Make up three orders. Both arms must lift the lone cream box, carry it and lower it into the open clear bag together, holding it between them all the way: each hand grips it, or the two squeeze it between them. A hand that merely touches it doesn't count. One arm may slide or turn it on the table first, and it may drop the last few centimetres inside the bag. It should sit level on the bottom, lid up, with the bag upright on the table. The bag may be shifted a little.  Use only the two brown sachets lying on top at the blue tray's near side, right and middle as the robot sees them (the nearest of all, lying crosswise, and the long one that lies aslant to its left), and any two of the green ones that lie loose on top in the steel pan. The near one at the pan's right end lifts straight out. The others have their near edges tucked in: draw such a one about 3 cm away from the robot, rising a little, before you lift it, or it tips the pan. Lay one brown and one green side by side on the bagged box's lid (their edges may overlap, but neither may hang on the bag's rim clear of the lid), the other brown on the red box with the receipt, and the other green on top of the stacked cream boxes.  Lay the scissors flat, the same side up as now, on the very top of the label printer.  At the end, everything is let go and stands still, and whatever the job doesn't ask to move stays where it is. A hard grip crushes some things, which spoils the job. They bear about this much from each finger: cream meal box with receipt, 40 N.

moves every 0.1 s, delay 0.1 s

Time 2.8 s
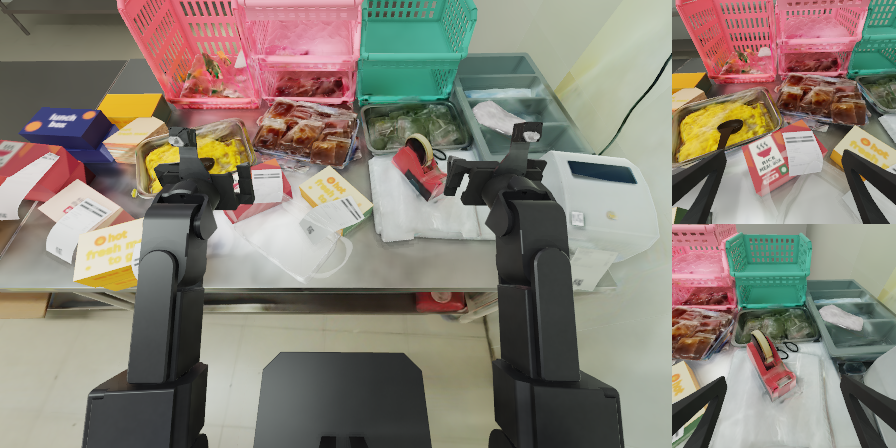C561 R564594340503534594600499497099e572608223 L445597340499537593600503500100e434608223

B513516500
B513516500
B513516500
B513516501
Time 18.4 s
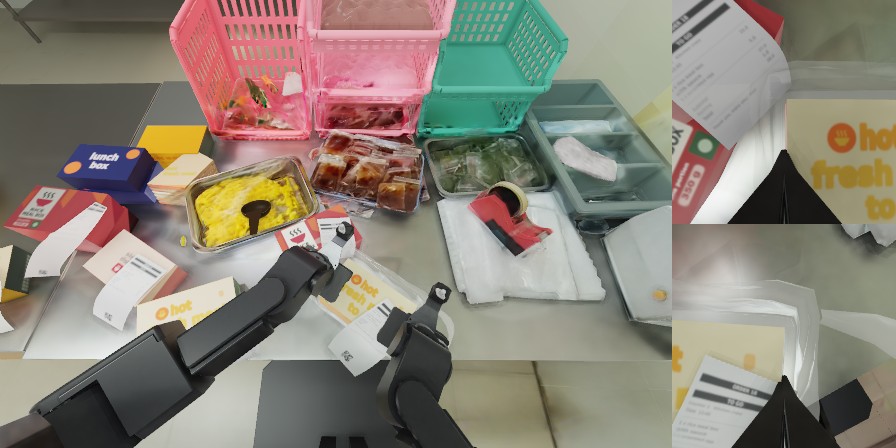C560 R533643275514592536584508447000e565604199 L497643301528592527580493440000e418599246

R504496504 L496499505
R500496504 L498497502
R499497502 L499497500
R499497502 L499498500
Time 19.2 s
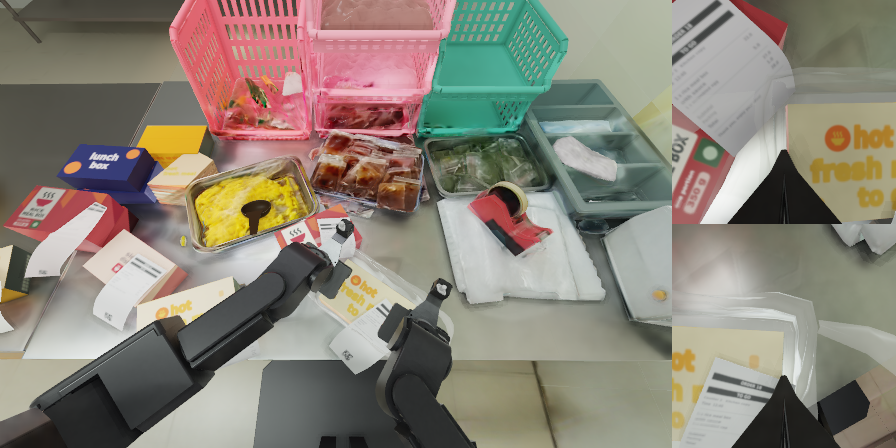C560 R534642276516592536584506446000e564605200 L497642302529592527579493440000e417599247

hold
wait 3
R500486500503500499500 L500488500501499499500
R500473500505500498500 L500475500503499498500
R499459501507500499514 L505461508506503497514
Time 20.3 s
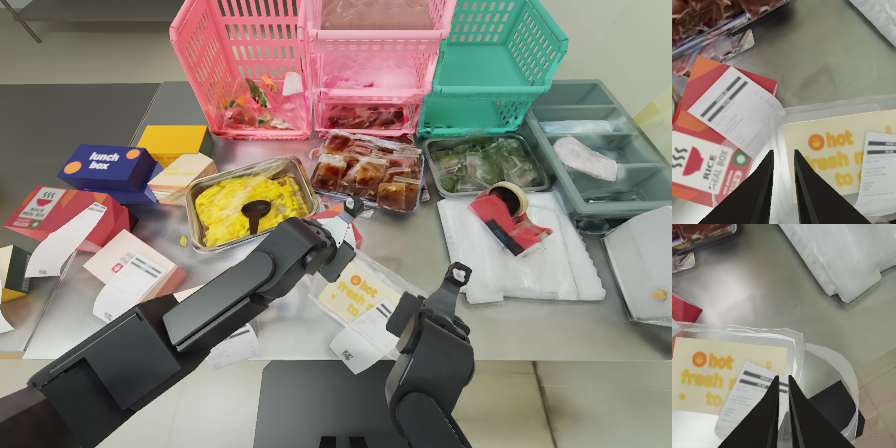C560 R539621283518585549590506457013e568604201 L502624312535588532567500425027e418594259

R556460547512488496516 L531502544505520507522
R556463550512484495520 L531503543505520507532
R557465550511483494512 L529503544504520507522
R560476550506482493510e581458531 L530499548506523507523
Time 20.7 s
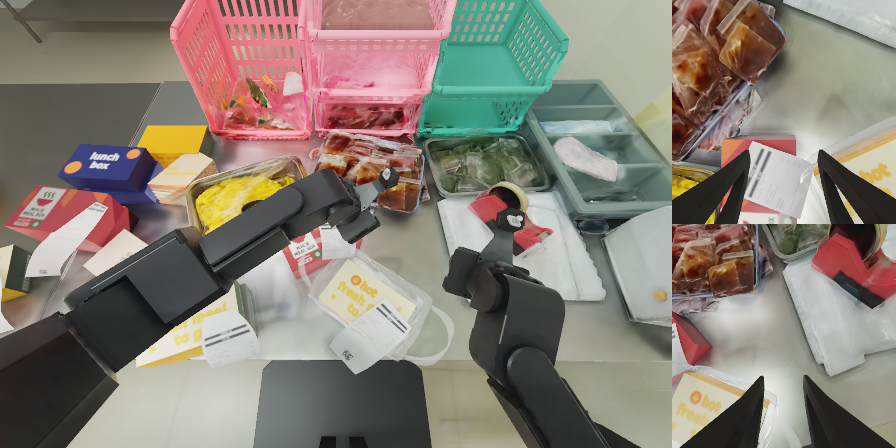C560 R559610302507578562597508479039e594597213 L515623329538588527539512409068e426583281

R558485551503480495500e572451525 L532496551507525506513
R564495551500481494500 L530492550508524505507
R569504551497482493500 L527491548509523505500
R571507552496483494500 L518495537507518505500
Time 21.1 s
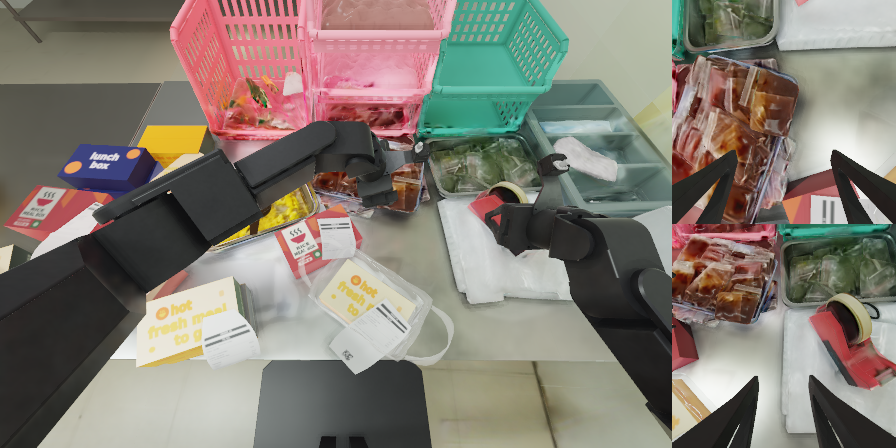C560 R574606319488576564599507511043e618581223 L527618345545586523504524403080e436570298

R572508552496484494500 L512498529504512504500
R573510552495484494500 L505504514502505503500
R573513551494484495500 L500506505500500503500
R567524544490487494500 L502506498
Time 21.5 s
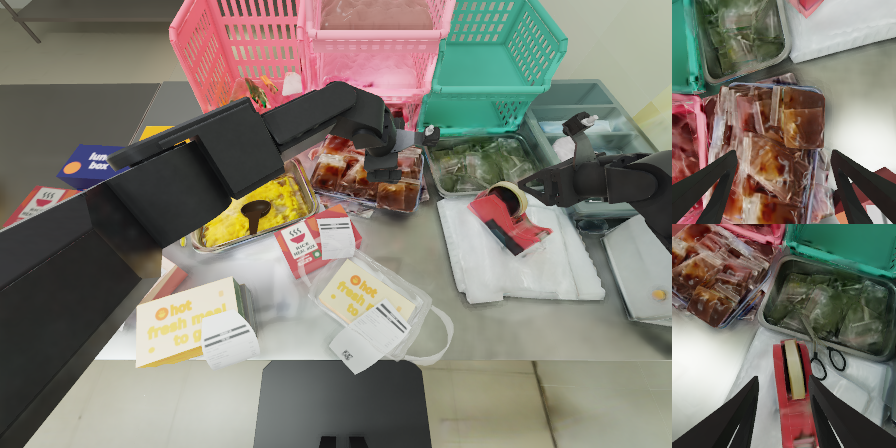C560 R595606339472578556590501544043e630565238 L531615355546586522489530405080e445558307

R563533538486489492500 L502506498
R548534527486493492500 L502505498
R531532519487496495500 L503504498
R517521508492500498500 L503503497
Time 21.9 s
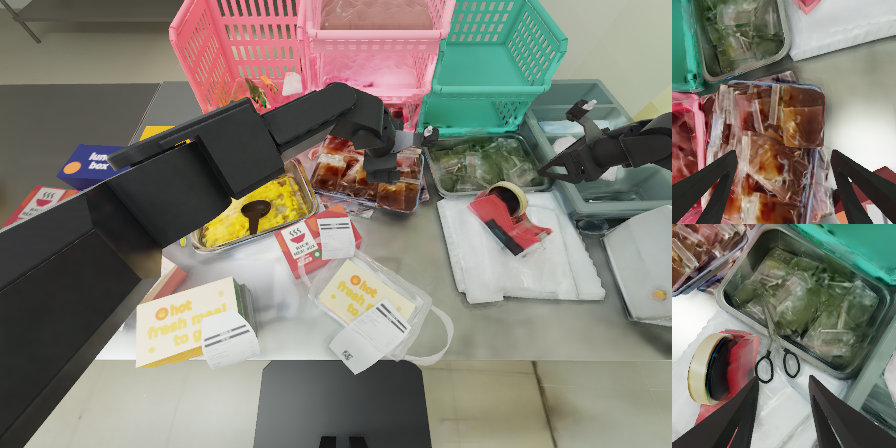C560 R613615353471588539579499561043e628557259 L531616355546586521489529405080e445558307

R510510500496503500500 L503502498
R506504496 L501501499
R505503496
R504503496
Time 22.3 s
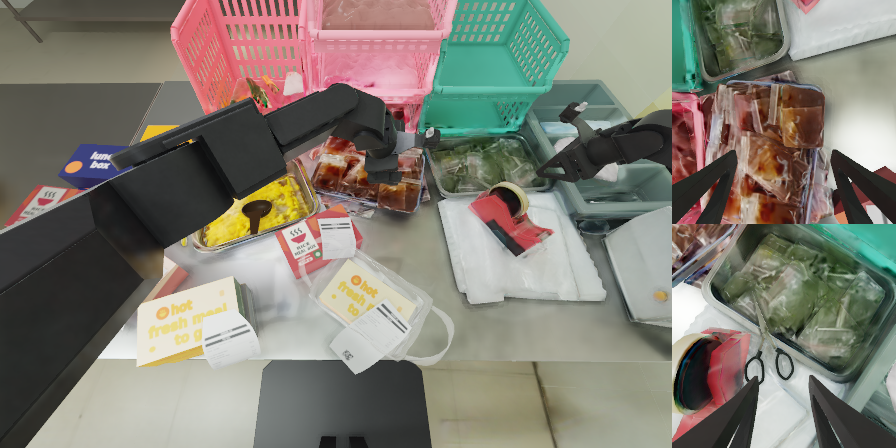C560 R615618355472589535579501561043e626556266 L531616355545587521489529405080e445558307

R504502497
R504502497
R503501498
R503499499
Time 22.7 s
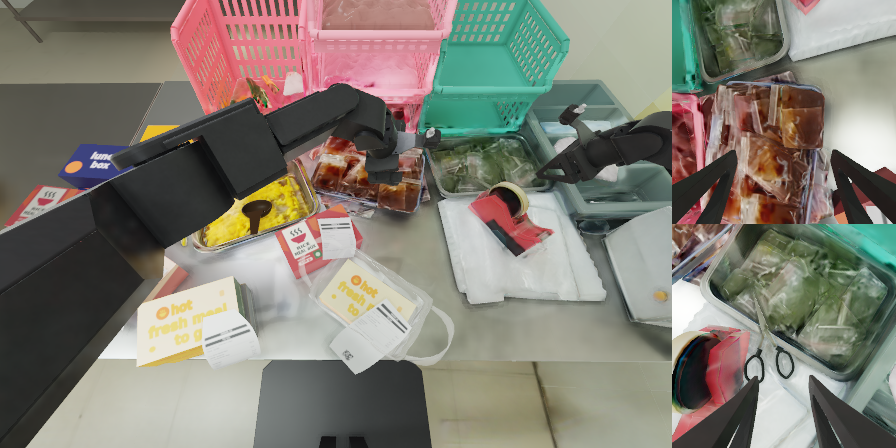C560 R615619354472590535579501561043e626556266 L532616355545587521489529405080e446558307

R502499499
hold
hold
hold
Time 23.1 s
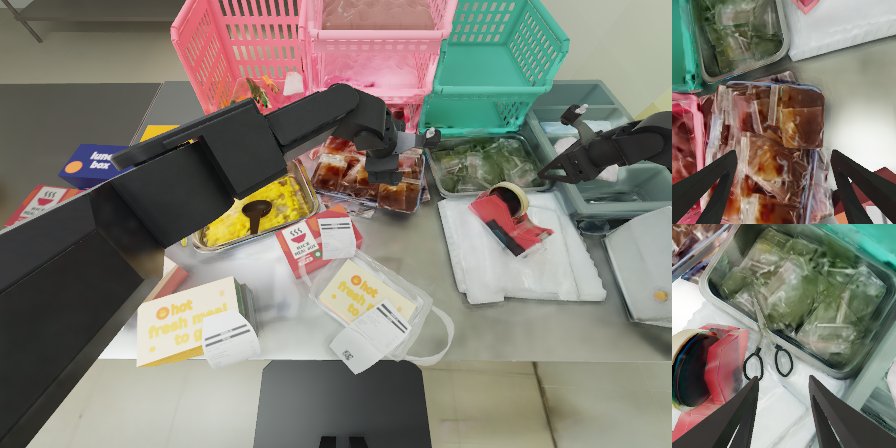C560 R616619354472590535580501561043e626556265 L532616355545587521489529405080e446559307

hold
R500507500e500507499 L500507500e500507500
R500514500e500514499 L500514500e500514500
R498519500e501520499 L501519497e498521500
R492521501e503523499 L501520496e496524502
R498528500501498497500e503529499 L498526502e495529502
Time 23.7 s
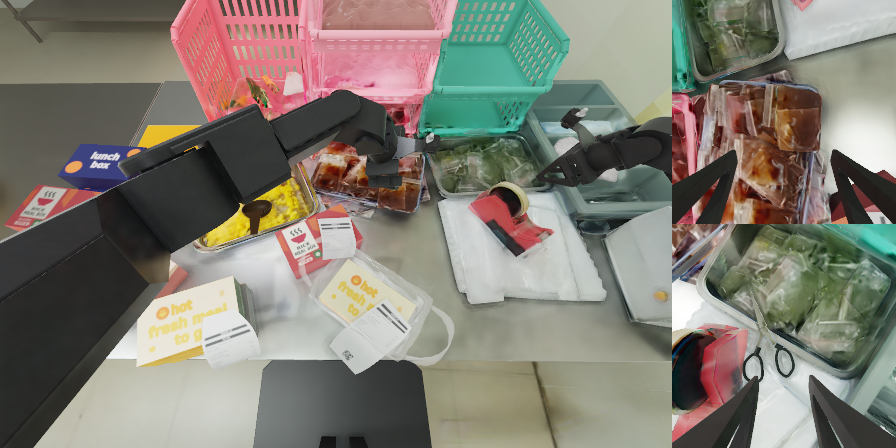C560 R616621354472590534580503559043e625558265 L532619354545587520488528405080e447560306

R498533502e502537499 L497532503e495535502
R496530502e502534500 L497529503e495533502
R493527503e502531501 L498526500e495530503
R493524502e503527502 L500523499e495528503
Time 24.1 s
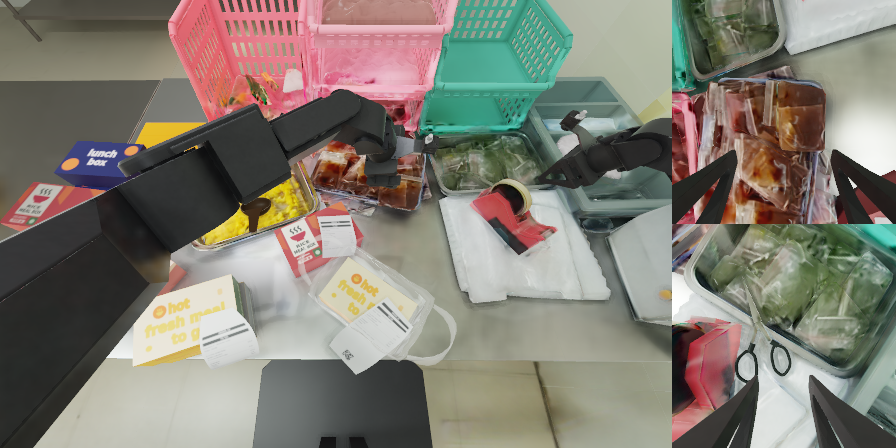C561 R618624353474590535580500560043e626560264 L531622353544587522488530405080e447562304

R494522503e503525501 L500521500e495525503
R496521502e502524501 L499521501e495524503
R498517503e503523501 L498520501e495523502
R498515504e502521501 L499516502e495521502
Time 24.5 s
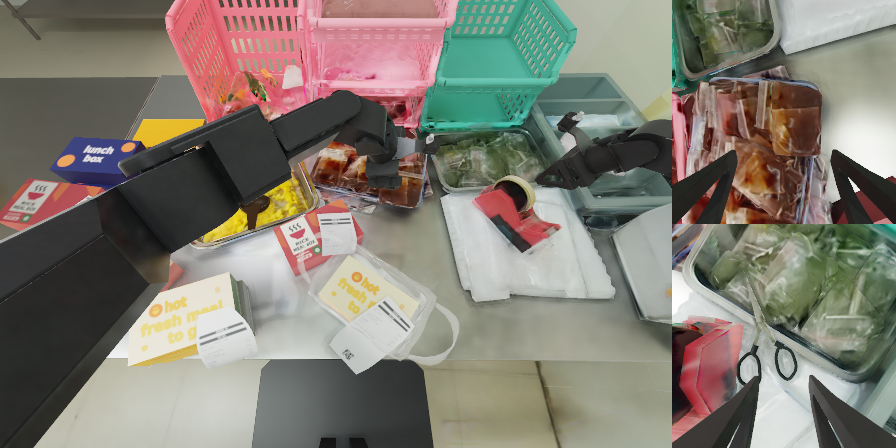C560 R619623352473590534580502559043e628558264 L534621353545587520488528405080e449561306

R497515504e501521502 L498515504e495519502
R496515505e500520502 L496515504e495518502
R496513505e499519503 L496515504e495517501
R493508505500501503500e501515502 L498510500498497499500e494514502
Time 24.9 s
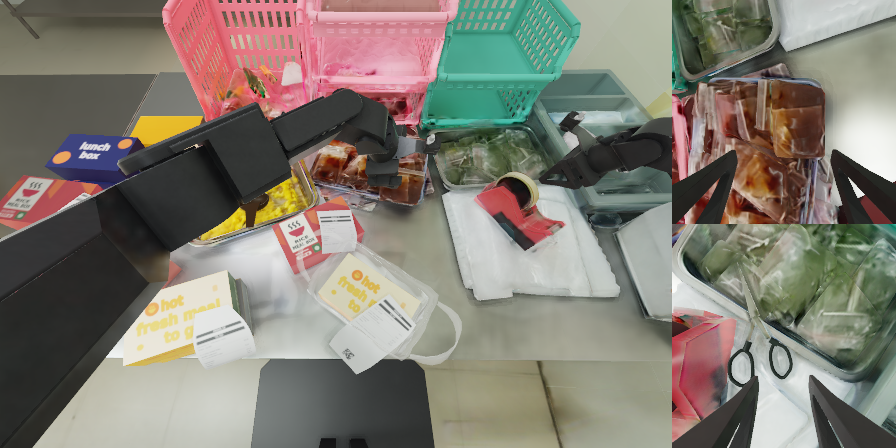C561 R622624350475590535581499559043e629559261 L535622353544587522486531406080e451562305

R493506502e505510500 L502504497e495510504
R502510501501497497500e504512500 L500507503503502500500e495512503
R494506505501501503500e503513500 L498508501498498498500e494512503
R492506503e505510499 L501506497e494510504
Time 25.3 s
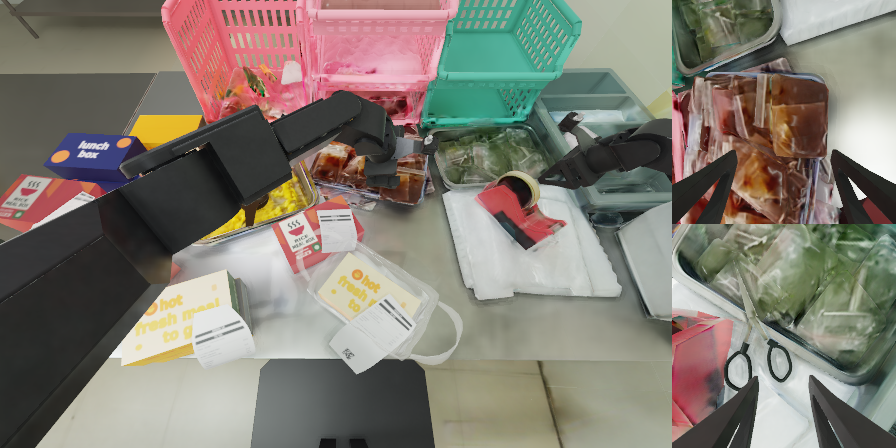C561 R620623350471589535582504558043e628560262 L536621351545587519489527404080e451562305

R500511501501497497500e504513499 L498509503503502500500e495512503
R494506505502501504500e503513499 L497508501498497498500e494512503
R493506502e505510499 L499506498498498499500e493511504
R502511499500498496500e504512498 L496508503e494511503
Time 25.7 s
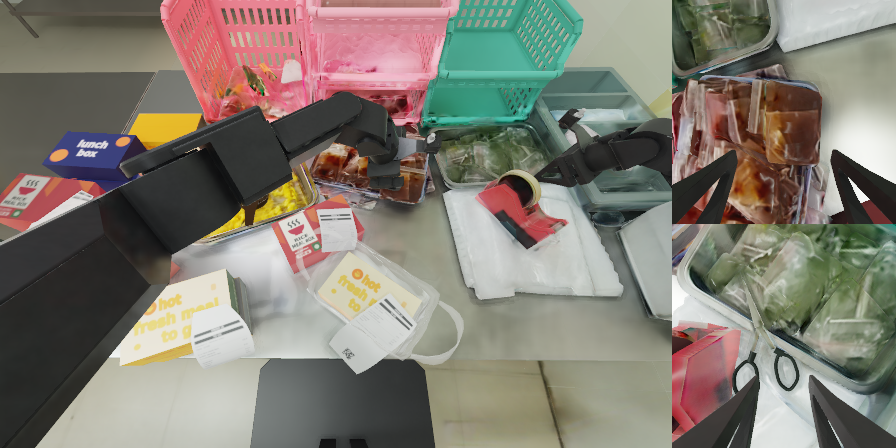C561 R617624353472590534580502561043e626560265 L533622353545587521488529405080e448562305

R495503504501502502500e504511499 L497505502498498498500e494510503
R491503502e505508499 L500503498e494508504
R493502502e505507499 L499501500e494507504
R493501503e505506500 L499502500e494507504
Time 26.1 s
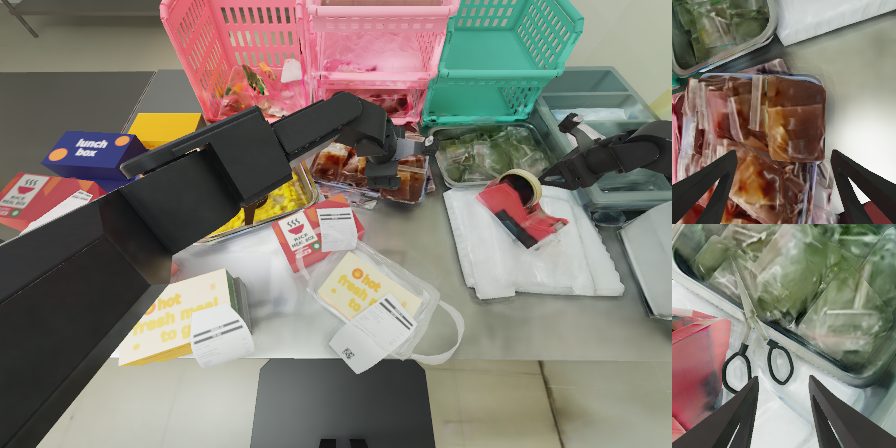C561 R619625352474590534580500560043e626560264 L533622354544587522487530406080e448563305

R493501503e505506500 L499502499e494507504
R494501502e506506500 L499503499e494506504
R497500502e507505499 Le494505505
R498499501e507504498 Le494504505
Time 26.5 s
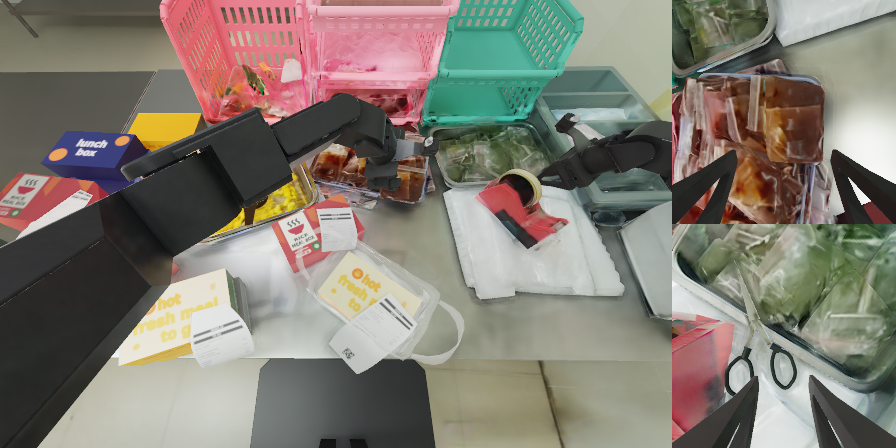C561 R618625353473590534580501560043e625561265 L533623353545587521488530405080e448563305

Re507504498 Le494504505
Re507504498 Le495504505
Re507504498 Le495504505
Re507504499 Le495504505
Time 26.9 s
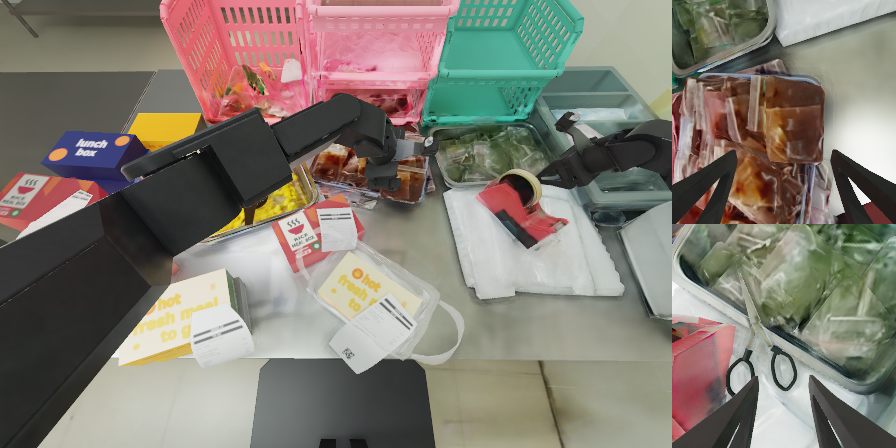C561 R617625353473590535580501561043e625561265 L533623353545587522488530405080e448563305

R499508500500498500500 L500509500499499500500
R499516501500496500500 L500518500
R501520500 L497525500
R503518501 L500525497
R505516500 L502523496
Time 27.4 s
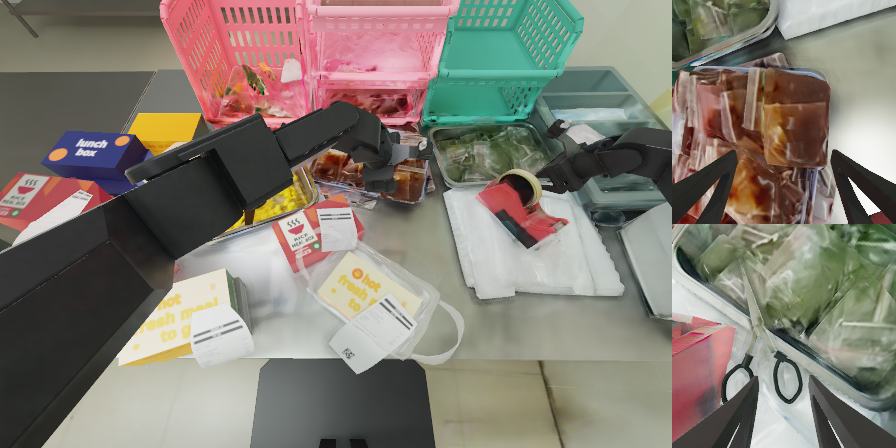C561 R616630354471589535577500564043e624561267 L532628355546586522490529405080e449564304

R504515499 L502521496
R504511499 L501515497
R504506500 L500510498
R504502501499500499495 L501506498500500501495
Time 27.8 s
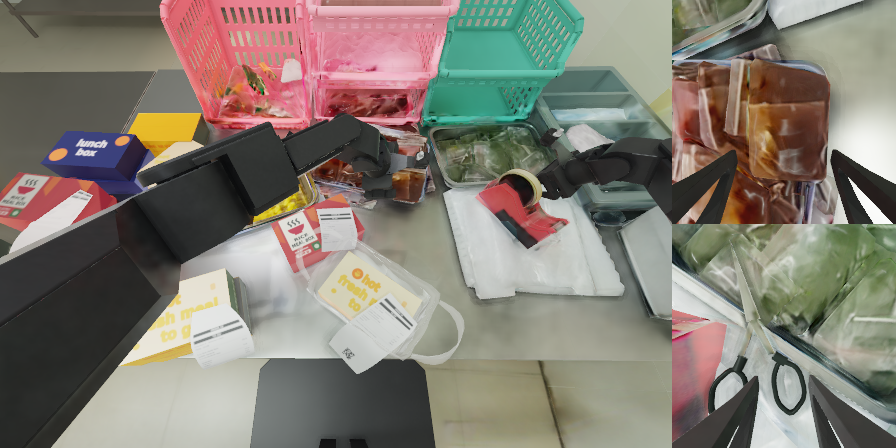C561 R616635353471589534577501563043e622562269 L532633354546586521490529405080e451565304

R504501501500500499495 L501504498500500501495
R503501500500500500490 L502504497500501500490
R503502499499500499490 L502503497500501500490
R504502499499501499490 L501503497500501501490
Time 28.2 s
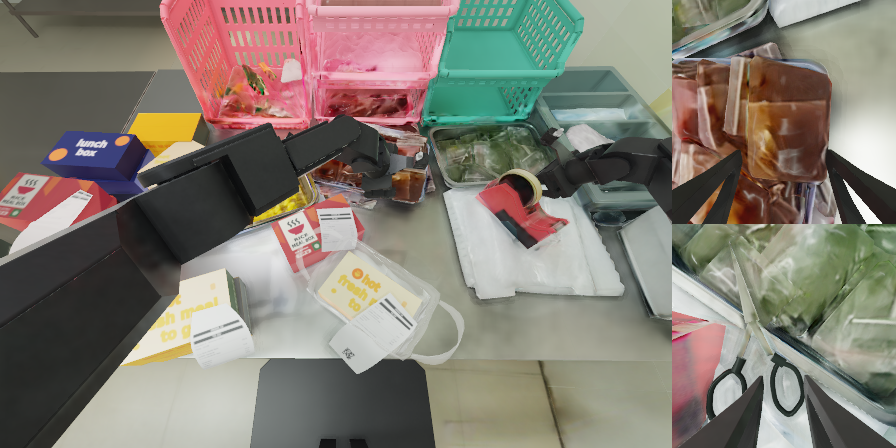C561 R616635354471589534577501564029e622561270 L532634354546586522491529405067e451566304

R503501500499501500490 L501503497500501501490
R502502499500500500490 L502502498500501501490
R502503499500501500490 L502502498500501500490
R502503498499501499490 L501501499500500500490
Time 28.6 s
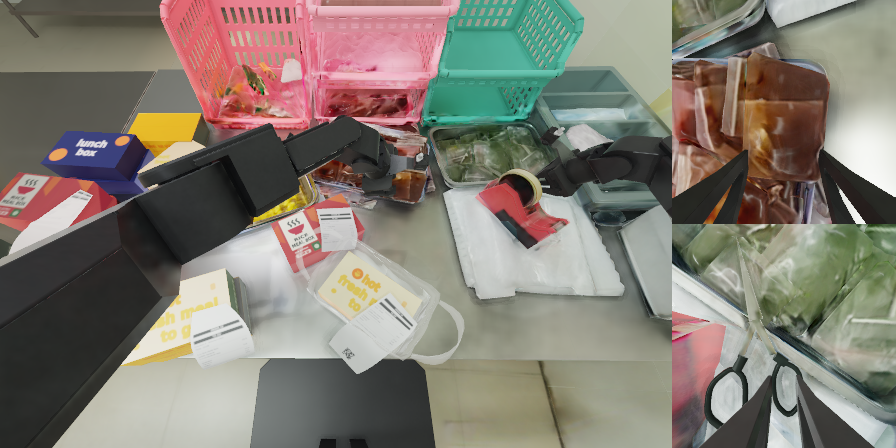C561 R616634354470589534577501564019e622561270 L532634354546586522490529405058e451566304

R502502498499501499491 L499502499500500501490
R501503499500501500492 L498503499500500501490
R501503499500501500494 L497504499499500501490
R502503498 L496505499499500501490
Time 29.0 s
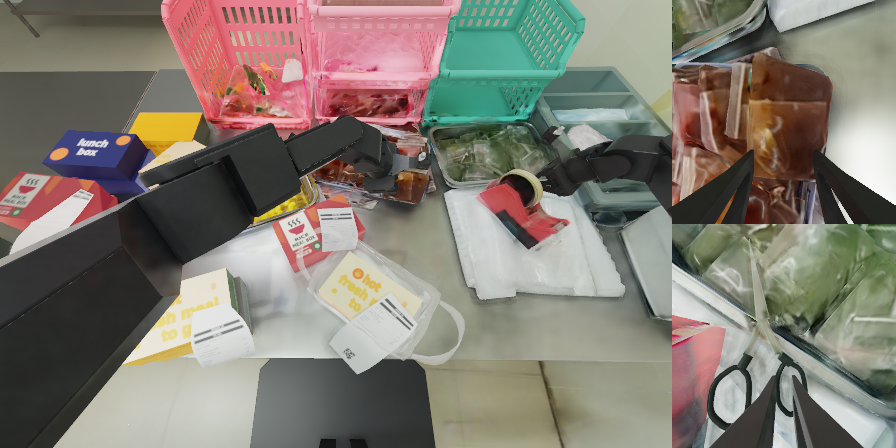C561 R616634354471589534577500564012e622561270 L533633354546586522490530405048e452566304

R502503498 L496506499499500501493
R502503498 L496506498499500501495
R502503498 L495507498
R502503498 L495506498
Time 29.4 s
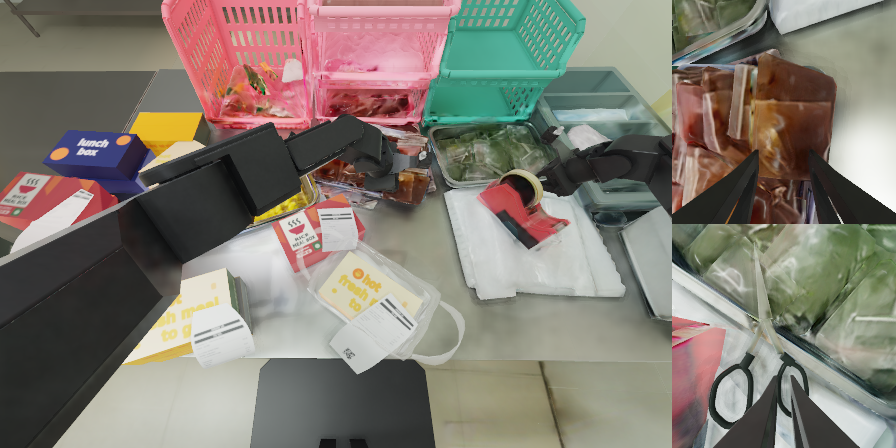C561 R616634354471589534577500564010e622561270 L534633354547585522490530405042e452565304

R502503498 L495507498
R501496499500501500507 L497500499
R499488501499501500507 L498493500
R502479500499506501525 L499485500499501501516
R507470502500511501521 L501477501500503500517
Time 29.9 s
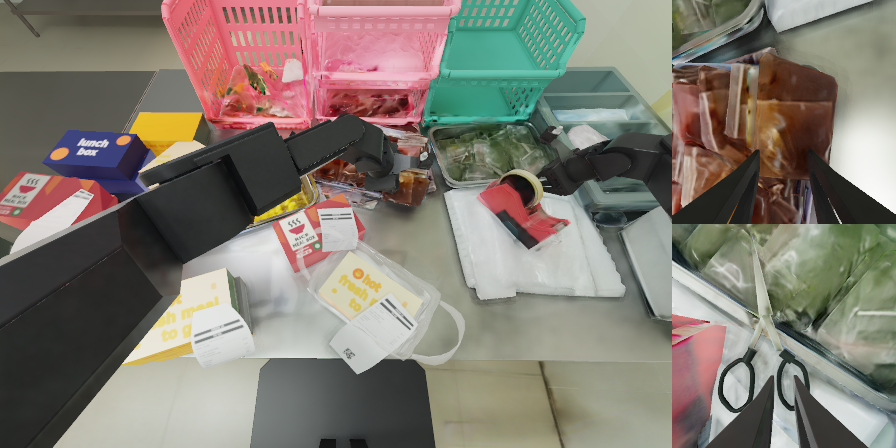C561 R616633354473591531579502561021e622561270 L533633353545587521489528405044e452565304

R509480500501508500516 L502470502501504498530
R504491501502503500506 L501464506503503497521
R500498500 L497475509503501498515
R498498500 L497488508502501499505
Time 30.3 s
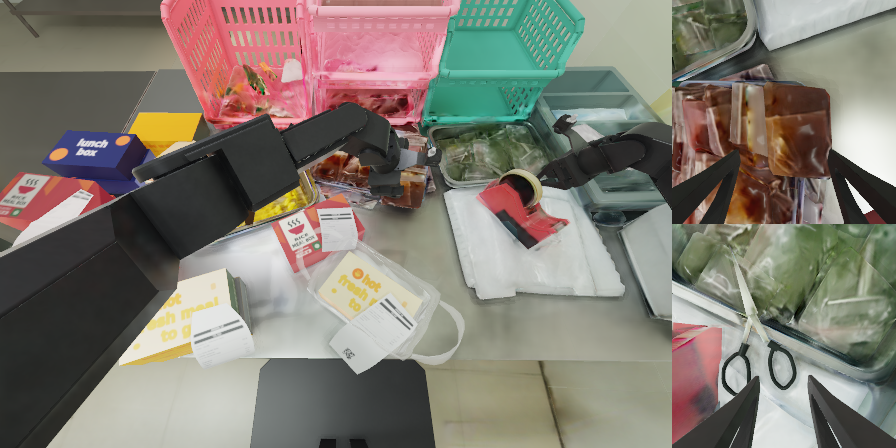C561 R619628354477592532585502553041e624562266 L535626350546587518484528405077e451564304

R498496501 L496494508
R498496501 L496493508
R498496501 L496492509
R498497501 L496492509
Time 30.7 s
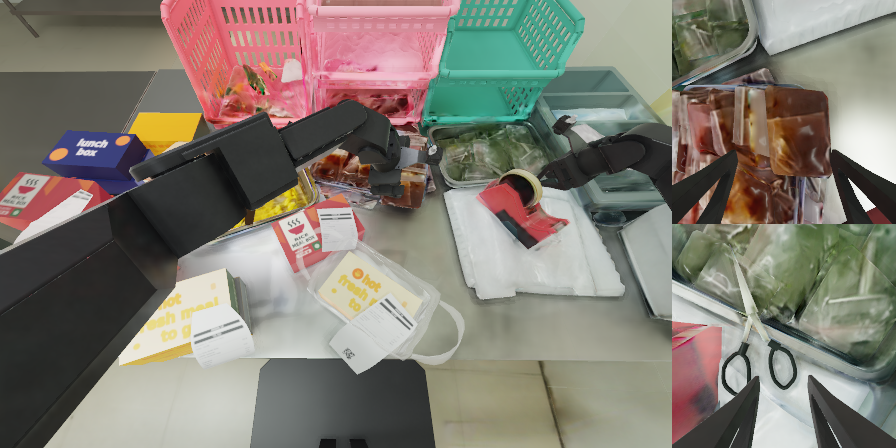C561 R619628353477592533585502553041e624562266 L535625350547587517483528405080e450564305

R499497501 L496493509
L496493509
L496495507
L496499504
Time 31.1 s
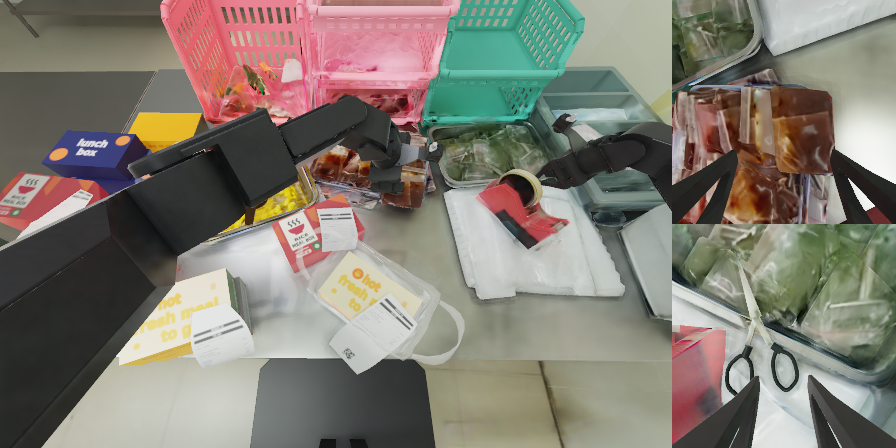C561 R618627354476591533585502553041e624563265 L535623351547587518483529406080e450563305

L497500502
L498500502
hold
hold
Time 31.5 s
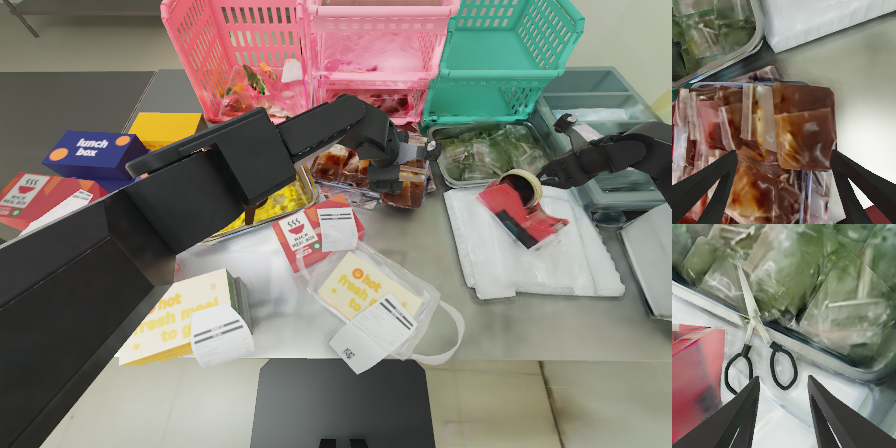C561 R619627354477591533585502553041e624563265 L535624352546587519483529406080e450563305

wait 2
R500506500501501497500 L498508497496497501500
R500511500503501495500 L497514493491494502500
R499514498502500494500 L500520489490494501500
R499514498501500495500 L504523487491496501500
R497512500501499497500 L508525484492498500500
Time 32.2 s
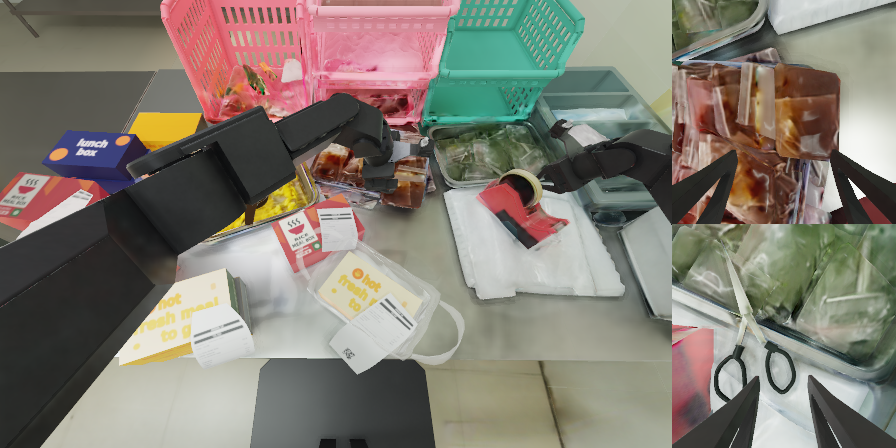C561 R620630354483591538586495550041e624564263 L531628352541590515490520403080e450563305

R496513499 L508522488495499499500
R497515499 L506520491
R496517499 L504522491
R496514498 L506517489
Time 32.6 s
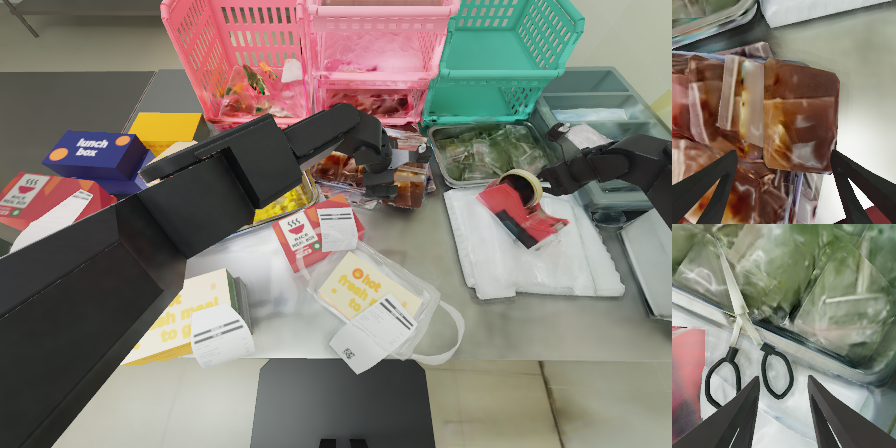C561 R619633354484591539586493551041e624565263 L531632352543590513492518402080e453564304

R497509499 L506513488
R498506500 L507509489
R498506500 L507508489
R498506499 L507508489
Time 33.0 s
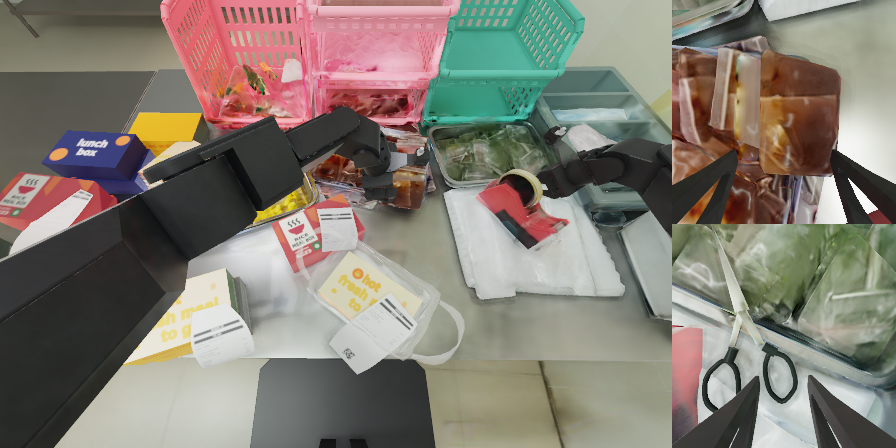C561 R619634354484591539586494551041e623565264 L531633352542590512493517402080e453565304

R498506499 L508508489
R498505500 L506506491
R499504500 L504503495
L501502499
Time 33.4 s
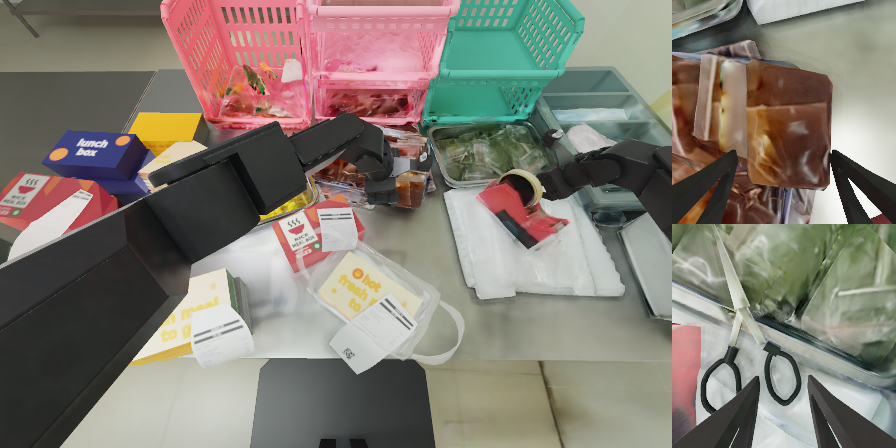C561 R619636353484591537586494551041e623566264 L533635350542590511491516402080e454566304

hold
hold
hold
hold
hold
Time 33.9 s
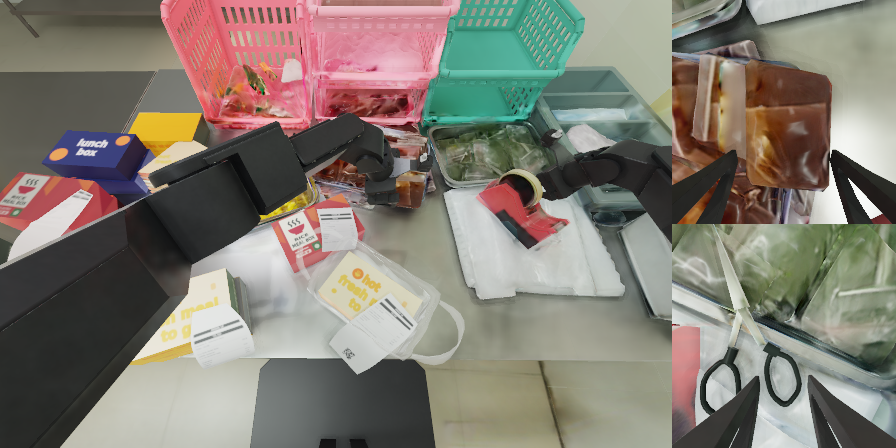C561 R619636353484591537586494551041e623566264 L533635349542590511491516402080e454566304

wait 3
L499502499499500500500
L500504497497500500500
L500503498
hold
hold
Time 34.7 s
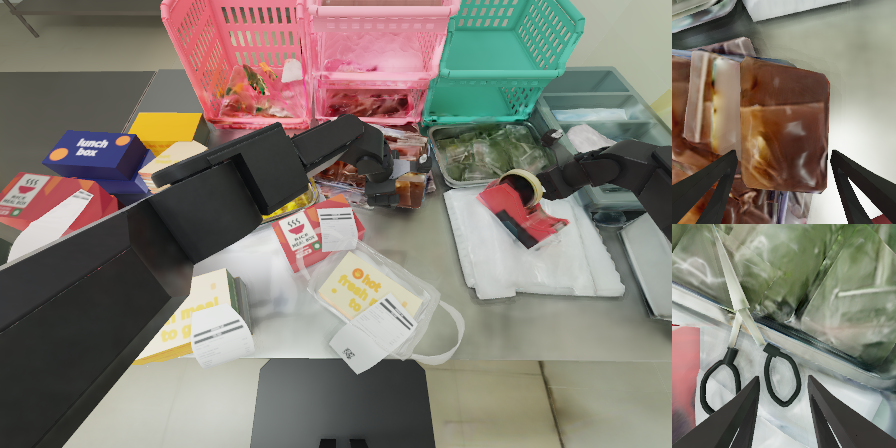C561 R619636353484591537586494551041e623566264 L533636349542590509492514401080e455566304

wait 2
R500500500500500500495 L500500500500501500495
R500501500500500500495 L500500500500501500495
R500501500500500500490 L500500500500500500490
R499501500500500500490 L500501500501500501490
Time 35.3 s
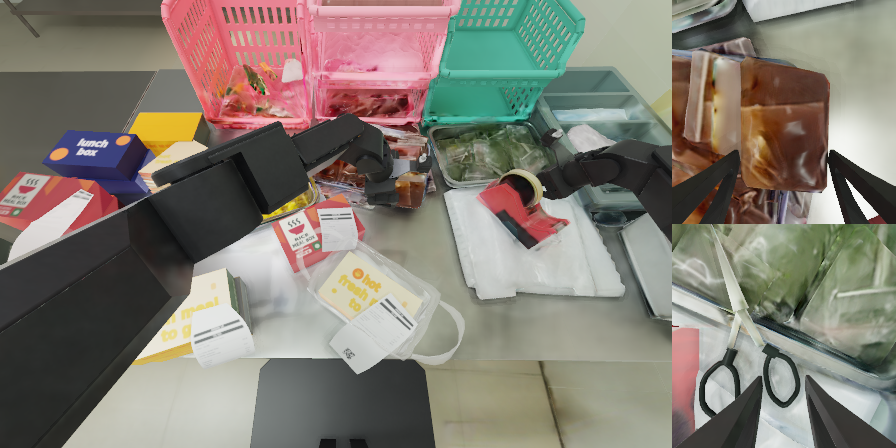C561 R619635354484591538586494551033e623566264 L533636349542590509491513401072e455565304

R498501499500499500490 L501501500500500500490
R498501499500499500490 L501500499500500500490
R498502499500500500495 L500501500500500500490
R499502499500500500495 L501500500500500500490
